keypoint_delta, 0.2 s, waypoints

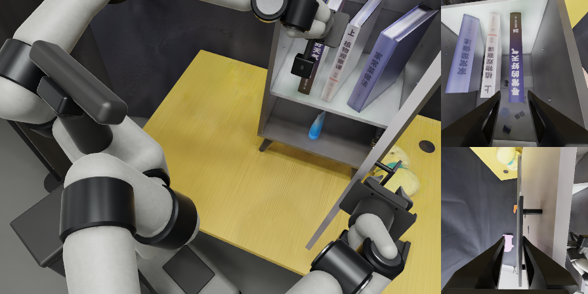R 307 541 280, 60 35 72, -77 0 64, 32. L 235 482 649, 36 63 69, -89 0 46, 49. Camera 1064, 0 83 56, 100 -1 0

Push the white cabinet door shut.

R500500500496500503503500497 L495501494494499503502500501
